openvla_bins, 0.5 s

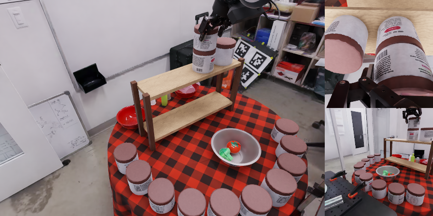R 187 -272 761, -15 51 85, -86 36 -37, 88. Camera 720, -5 -78 -63

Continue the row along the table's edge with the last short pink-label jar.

128 128 128 128 128 128 255
